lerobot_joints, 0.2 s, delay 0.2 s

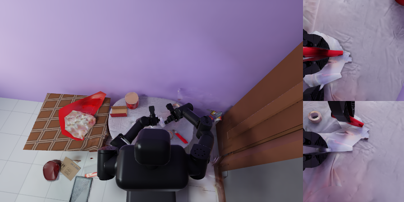R joints -56 -29 79 -60 -74 57 13, 442 -145 17, -2 38 -93, 48 -81 -34, 9. L joints -27 2 -41 -70 80 41 62, 448 -36 31, 30 -11 -95, 10 -98 14, 16. Camera -89 12 1426, 48 -1 -88, 0 -100 1
{"right_j1.pos": -56.1, "right_j2.pos": -29.4, "right_j3.pos": 79.0, "right_j4.pos": -60.2, "right_j5.pos": -73.7, "right_j6.pos": 56.9, "right_j7.pos": 13.1, "right_grip.pos": 9, "left_j1.pos": -27.3, "left_j2.pos": 2.2, "left_j3.pos": -41.0, "left_j4.pos": -69.5, "left_j5.pos": 80.3, "left_j6.pos": 41.1, "left_j7.pos": 61.7, "left_grip.pos": 17}

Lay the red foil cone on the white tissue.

{"right_j1.pos": -56.1, "right_j2.pos": -29.4, "right_j3.pos": 79.0, "right_j4.pos": -60.2, "right_j5.pos": -73.7, "right_j6.pos": 56.9, "right_j7.pos": 13.1, "right_grip.pos": 0, "left_j1.pos": -30.3, "left_j2.pos": 4.0, "left_j3.pos": -47.6, "left_j4.pos": -66.8, "left_j5.pos": 84.3, "left_j6.pos": 36.0, "left_j7.pos": 60.1, "left_grip.pos": 2}
